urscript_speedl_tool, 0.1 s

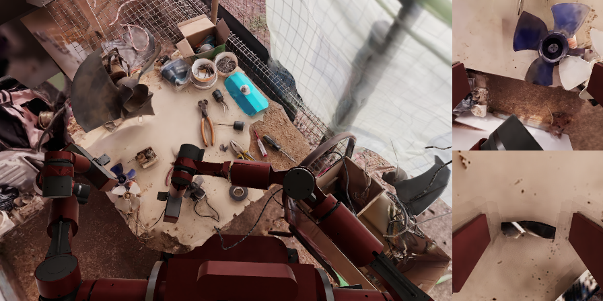R -172 1079 261, -23 97 -1, 12 4 99, 63. L -381 962 336, 0 98 21, 75 14 -65, 92. Camera 1106, 2 92 40, 100 -2 0

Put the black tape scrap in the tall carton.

speedl(in_tool([-0.007, 0.001, 0.031, 0.00, 0.00, 0.00]), a=5) # right
rq_move(82) # right
speedl(in_tool([0.000, 0.000, 0.000, 0.00, 0.00, 0.00]), a=5) # left
rq_move(1) # left
